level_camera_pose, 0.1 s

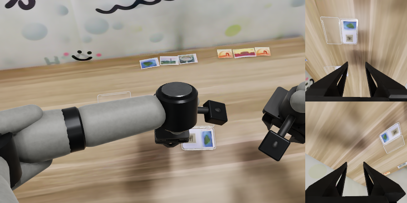R 268 704 350, 0 100 2, -81 -1 59, 43. L 37 740 361, 1 100 1, 4 1 -100, 46. Camera 830, 0 86 52, 100 0 0
R567676338500600502419499559043 L509685340501600501504501400046

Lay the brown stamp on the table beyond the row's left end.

R569677338500600501415500553043 L516687342502600500503500400045
